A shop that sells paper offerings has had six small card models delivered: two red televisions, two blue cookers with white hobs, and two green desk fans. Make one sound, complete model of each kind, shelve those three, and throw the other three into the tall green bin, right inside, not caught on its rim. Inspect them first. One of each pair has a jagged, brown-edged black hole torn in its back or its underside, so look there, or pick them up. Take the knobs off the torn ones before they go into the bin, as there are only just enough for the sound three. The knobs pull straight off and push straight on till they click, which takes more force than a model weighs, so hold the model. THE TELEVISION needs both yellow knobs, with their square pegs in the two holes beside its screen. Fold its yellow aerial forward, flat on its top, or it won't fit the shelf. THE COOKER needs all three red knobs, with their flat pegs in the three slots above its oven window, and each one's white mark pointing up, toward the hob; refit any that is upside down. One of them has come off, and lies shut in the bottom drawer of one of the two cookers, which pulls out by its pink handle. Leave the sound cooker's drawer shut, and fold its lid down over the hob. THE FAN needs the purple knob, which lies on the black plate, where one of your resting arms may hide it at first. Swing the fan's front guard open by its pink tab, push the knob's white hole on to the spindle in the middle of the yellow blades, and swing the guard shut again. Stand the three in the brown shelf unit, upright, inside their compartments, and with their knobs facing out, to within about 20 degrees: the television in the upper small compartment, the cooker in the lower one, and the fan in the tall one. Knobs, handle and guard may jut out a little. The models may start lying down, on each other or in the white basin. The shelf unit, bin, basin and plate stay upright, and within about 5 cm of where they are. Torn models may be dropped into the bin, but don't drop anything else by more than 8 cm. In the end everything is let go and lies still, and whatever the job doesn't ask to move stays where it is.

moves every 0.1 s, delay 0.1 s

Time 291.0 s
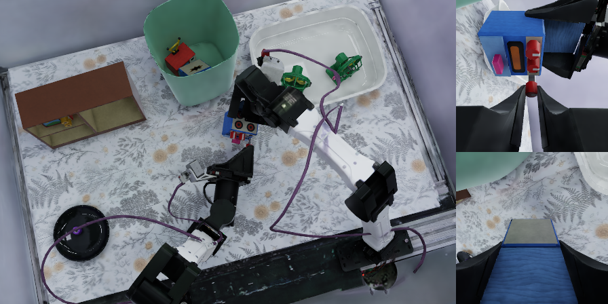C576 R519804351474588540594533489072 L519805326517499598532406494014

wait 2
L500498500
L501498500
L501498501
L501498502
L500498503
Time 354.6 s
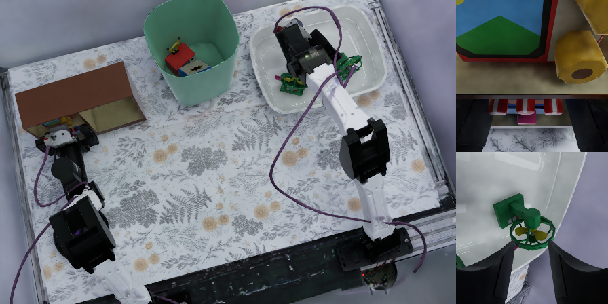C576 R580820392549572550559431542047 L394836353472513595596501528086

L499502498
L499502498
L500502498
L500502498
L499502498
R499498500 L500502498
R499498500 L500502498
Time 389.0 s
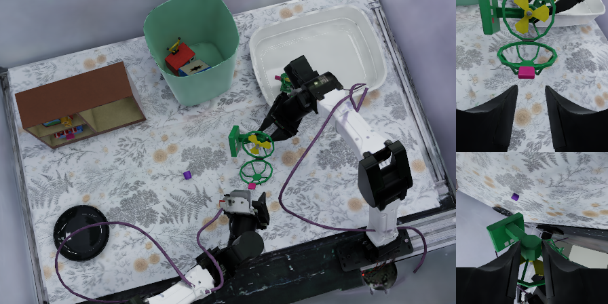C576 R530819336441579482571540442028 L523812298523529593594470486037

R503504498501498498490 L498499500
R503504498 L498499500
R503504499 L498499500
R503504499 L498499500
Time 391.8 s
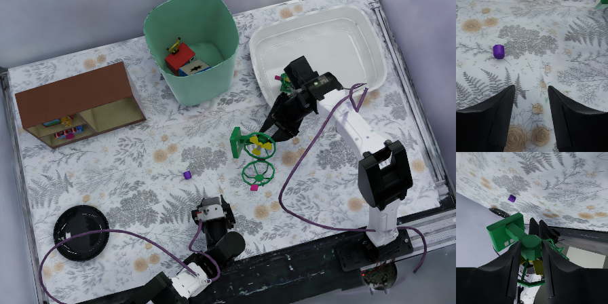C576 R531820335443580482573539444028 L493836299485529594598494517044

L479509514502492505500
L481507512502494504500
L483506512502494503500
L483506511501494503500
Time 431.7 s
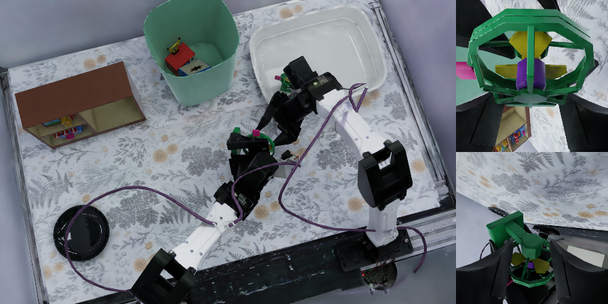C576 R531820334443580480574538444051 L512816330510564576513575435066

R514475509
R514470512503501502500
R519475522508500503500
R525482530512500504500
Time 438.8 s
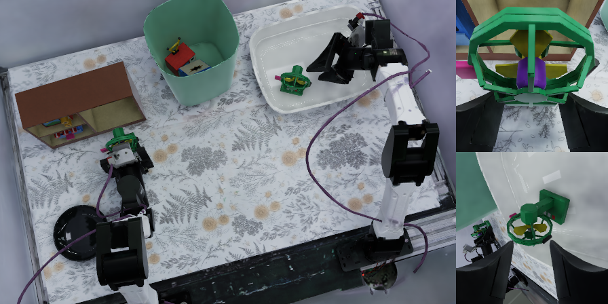C576 R568822384433567531566574484052 L434837336472523593596501529066

L495497516
L497499512
L497501509
L498501506
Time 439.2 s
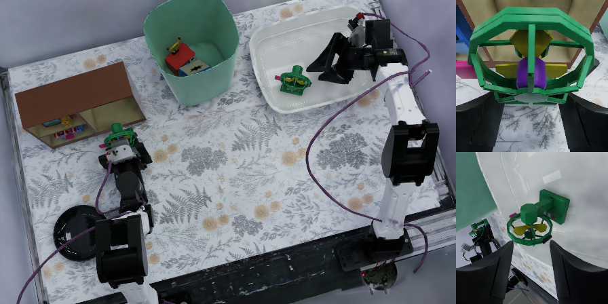C576 R568822384433567531566574484052 L434837338471521593596501529066

L498501506
L498501506
L498500506
L499501506
L499500504
hold
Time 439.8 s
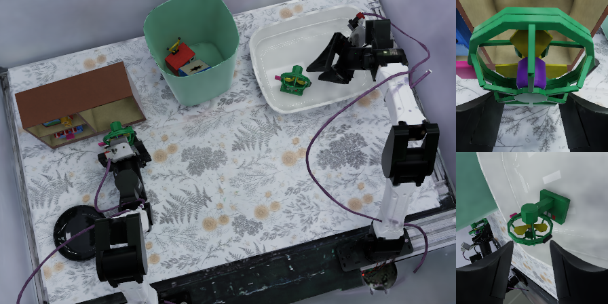C576 R568821384432567531566574485052 L433836340472521593596501529066

hold
hold
hold
hold
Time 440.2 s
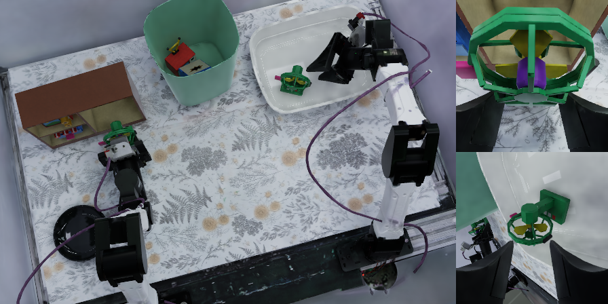C576 R568821384433567531566574485052 L433837340472522593596501529066

hold
L499499503
L498499505
L497499508
L497500509
L497502508
L498502508
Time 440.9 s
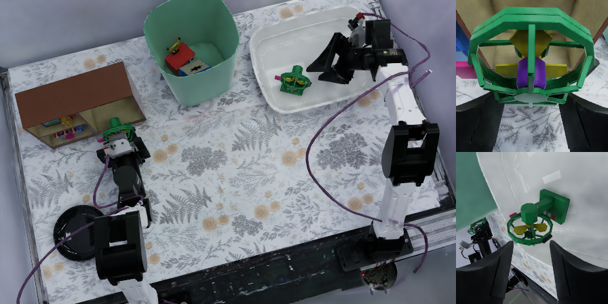C576 R568822384433567531566574485052 L432836342472521594596501529066

L498502508
L498502508
L497501509
L497502508
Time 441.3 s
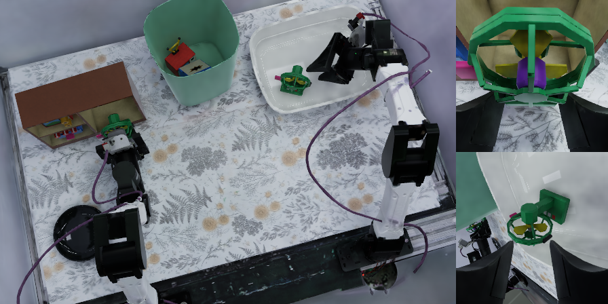C576 R568822384433567531566574485052 L432836345472521594596501529066

L498502506
L498502506
L498502507
L498501508
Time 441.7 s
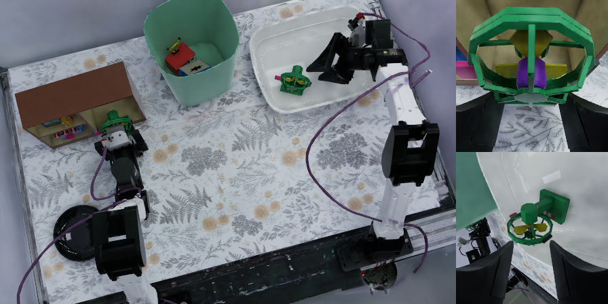C576 R568822384433567531566574485052 L431836347472521593596500529066

L497501509
L498501508
L498502506
L498502506
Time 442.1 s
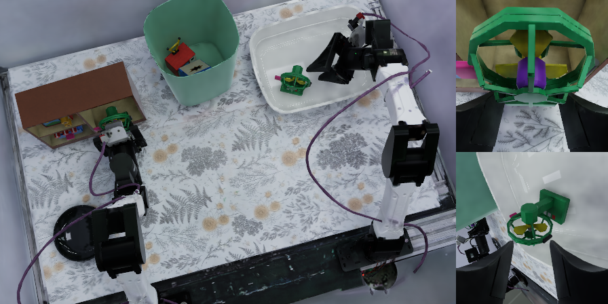C576 R568822384433567531566574485052 L430836351472521594596500529066

L498502507
L497501509
L497501509
L497501509
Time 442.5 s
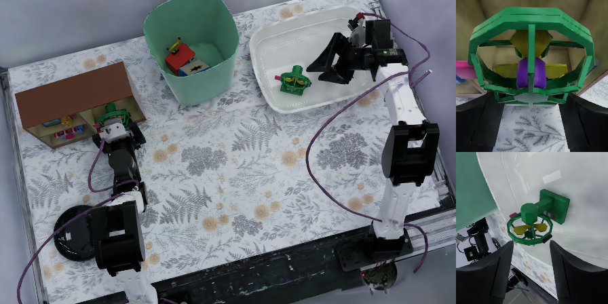C576 R568822384433567531566574485052 L429836353472521594596500529066

L498502506
L499502506
L499501507
L498501508
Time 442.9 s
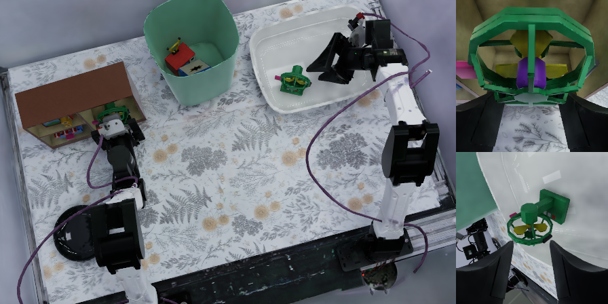C576 R568822384433567531566574485052 L428836355472522593596500529066

L497500510
L497501509
L497502506
L498504506
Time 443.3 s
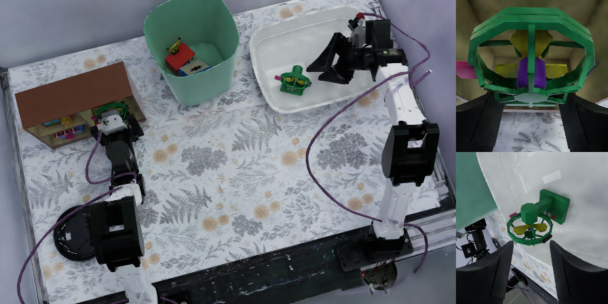C576 R568822384433567531566574485052 L428836358472521594596500529066

L498505506
L498506507
L498506507
L498505507
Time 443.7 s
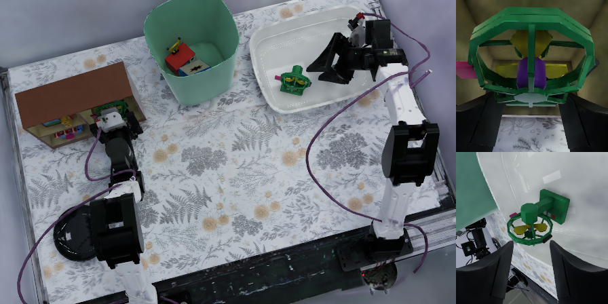C576 R568822384433567531566574485052 L427838360472522593596500529066

L498504507
L499502505
L499501503
hold
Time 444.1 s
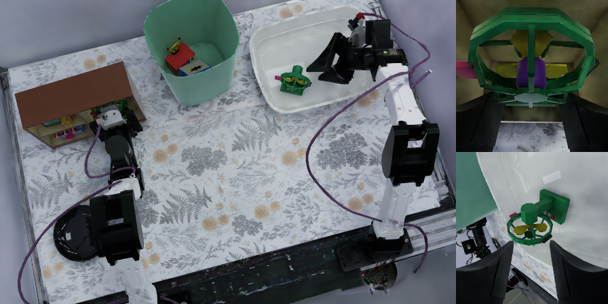C576 R568822384433567531566574485052 L427839362472522593596500529066

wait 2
R498500502500500499500 L500501501
R496500505499501498500 L500503500
R494500507499501497500 L500504500
R493500507 L500503500
R494500507 L500502500
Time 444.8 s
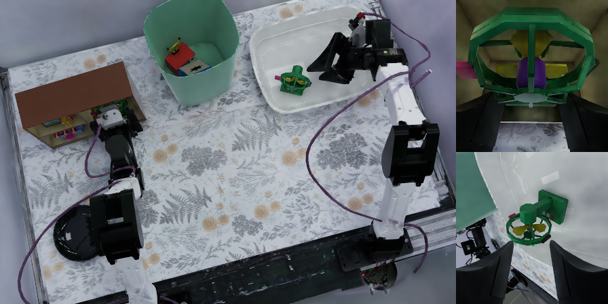C576 R569821385434568533567573484052 L426840362472523593596500529066

R494503504 L500503500
R494505502 L500502500501500500514
R493504503 L500502500501500500513
R493504503 L501502500501500500512
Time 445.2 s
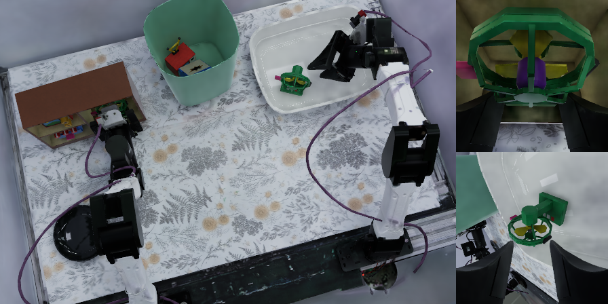C576 R569820386435568533567572484052 L426840362472522593596501529071

R494505503
R496508501
R499509499
R501506500
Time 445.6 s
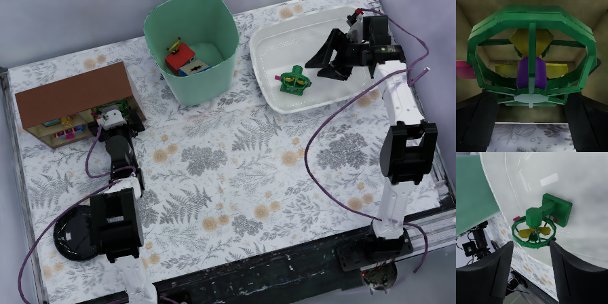C576 R567821386435568532568572484052 L426840362472522593596501529078

hold
hold
R501498501
R501498501 L501502499
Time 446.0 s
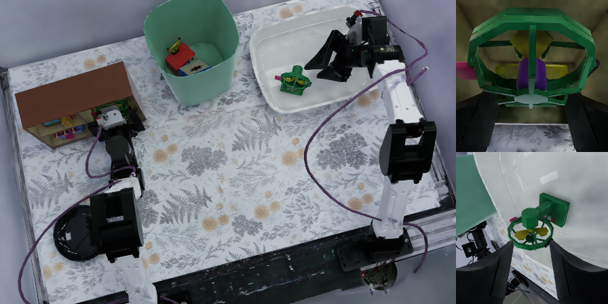C576 R567822386435569531568572483052 L426840362472521594596500529078

R501498501 L501502499
L501502499
L501502498
L501502498
R500498500 L501502498
L500502499
L500502499
L500502499
L500502499
L500502499
L500502499
L500502499
L501502499
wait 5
R497502502
R494505503
R488511506 L501498496
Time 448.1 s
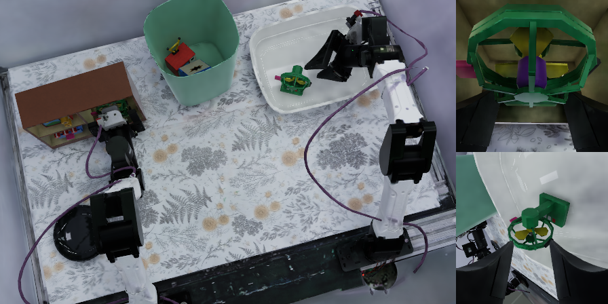C576 R567822386435569531568572483052 L426840362472521594596500529078

R484517509 L503496493
R480524510 L504497488
R480530511 L505497485
R484532511 L508497479
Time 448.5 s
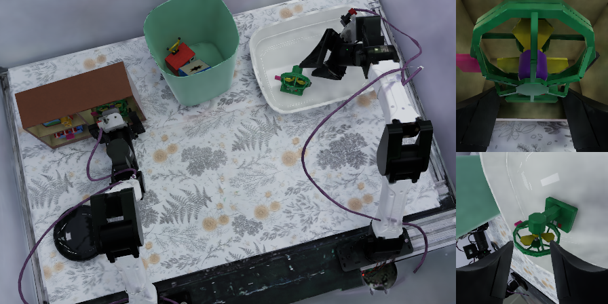C576 R563823388434568532567573486052 L427840360472519594596501529078

R487529511 L510497474497500499500
R491521511 L512496470497500498500
R493516510 L512495468498500498500
R495513509 L512494468
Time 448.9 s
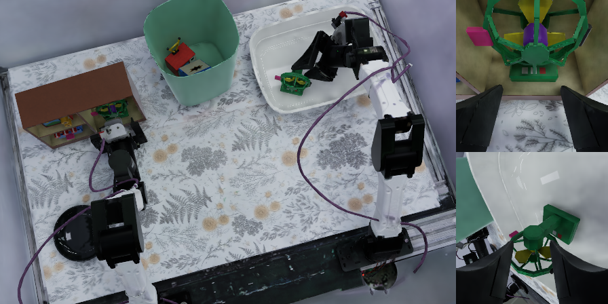C576 R559829389434568531567572484052 L429841351472521594596501528078

R497512507 L512491469
R498512506 L500471474501498499515
R498512505 L489454477501496498515
R498512504 L481450479499494497511
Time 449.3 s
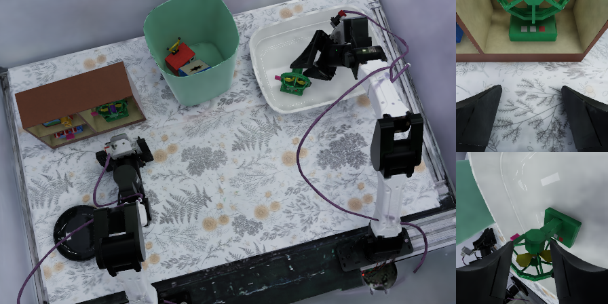C576 R558829390434568532567572484052 L432844340473528592596502527086

R498512504 L475455475496493496500
R498511503 L474470467490493495500
R499507502 L478485463486494494500
R500502501500501500460 L481487461485495493500
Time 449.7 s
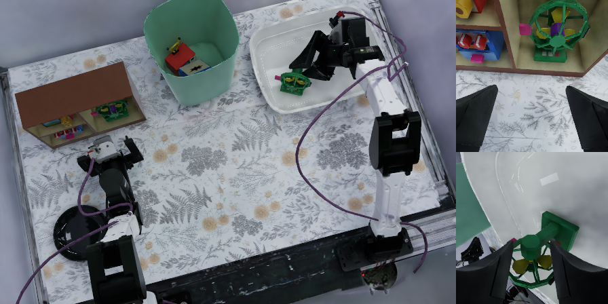C576 R558832391435569531568572483052 L424828335467527590594500534092

R500498501501501501460 L483486460485495493500
R500497501501500501460 L484486461485496493500
R501499498500500500468 L484482461486496493500
R501499498500499500468 L483478463487496493500
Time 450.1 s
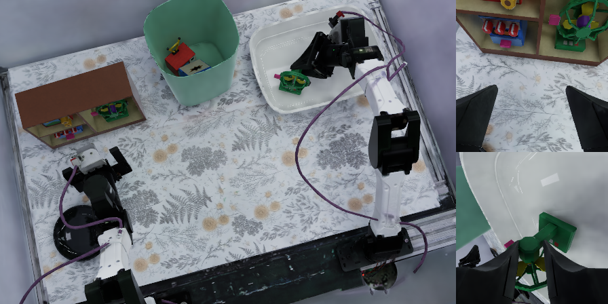C576 R558832392435569532567572482033 L418823323463540584592501540092

R501499498500499500468 L484474465489496494500
R501499498 L485471464489496494500
R501499498 L486471462489497495500
R501499498 L487472463489497495500
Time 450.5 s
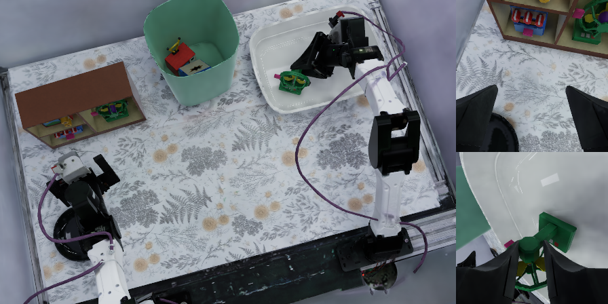C576 R558832392435569532567572482033 L412817313460549577589500546092

R501499498 L487472461489497495500
R500499498 L489472459488497495500
R500499497 L490472460489498495500
R500496497 L491470458489498495500
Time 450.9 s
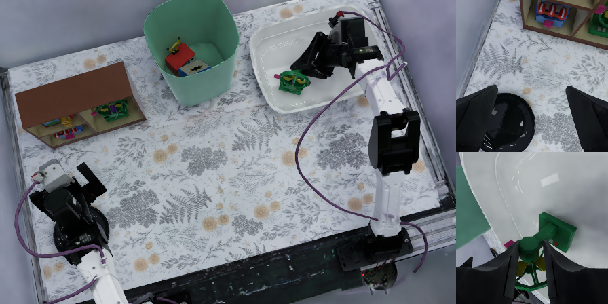C576 R558832392435569532567572483033 L406810303458558570586501551092

R500493497 L492471458490498495500
R500490498 L494473460490498495500
R500490498 L499478469492500496500
R501482496 L504485480495501497500
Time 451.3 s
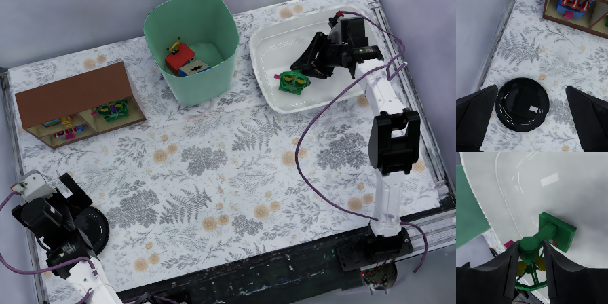C576 R558832392435569532567572483032 L400803293456565562583502556092

R501476496 L508490488497503498500
R501472495 L507490492
R500472496 L504488494
R500470497501501501470 L503486495
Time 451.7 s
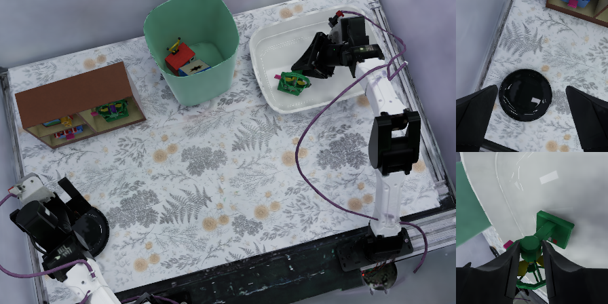C576 R558831390435570530568571482029 L402803290459569559584502555092

R499469499503501501471 L502485496
R499466501504501501471 L501485497
R499464502504501501490 L501488499
R500464502504501501490 L500495500
